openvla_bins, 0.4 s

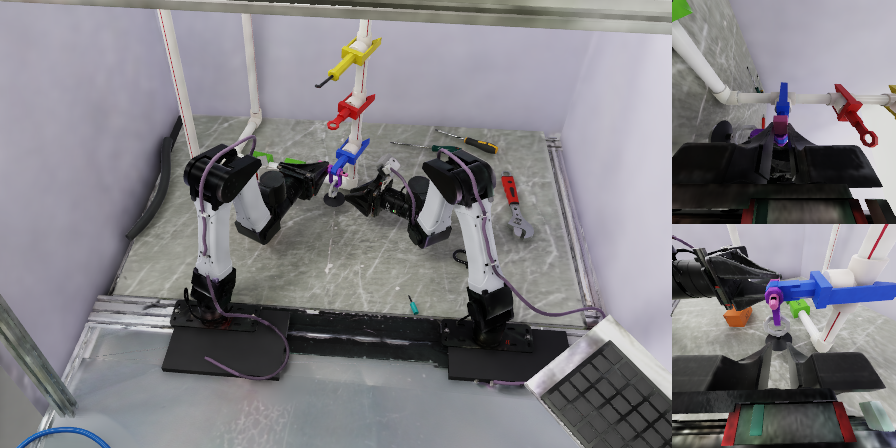R 40 -77 1526, -87 -40 29, 49 -63 60, 25. L -35 -140 1503, 45 -67 60, 0 -66 -75, 19. Camera 1165, -1 -68 -74

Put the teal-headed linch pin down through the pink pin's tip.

128 128 128 128 128 127 72 128 128 128 128 128 128 0
